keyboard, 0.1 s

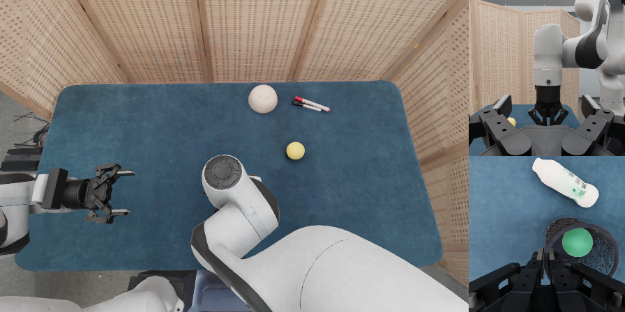R -26 764 125, -1 100 -1, 3 -1 -100, 5. L -260 601 128, 99 -16 1, 1 0 -100, 85. Camera 880, -1 94 34, 100 1 0

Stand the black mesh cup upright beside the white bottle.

R> f3 x5
